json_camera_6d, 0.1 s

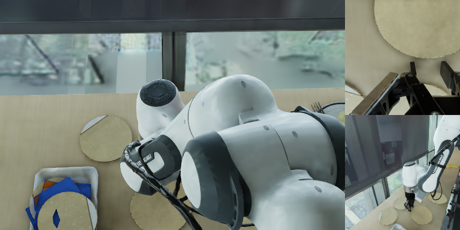R -27 135 1333, 0 53 85, -99 9 -6, 40. Camera 1211, 0 -53 -85
{"arm": {"position": [-0.027, 0.135, 1.333], "rotation": [0.105, 0.846, -0.522, -0.995, 0.089, -0.055], "gripper": 0.040}}

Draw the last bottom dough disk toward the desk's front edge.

{"arm": {"position": [-0.027, 0.156, 1.319], "rotation": [0.096, 0.840, -0.534, -0.995, 0.082, -0.050], "gripper": 0.040}}
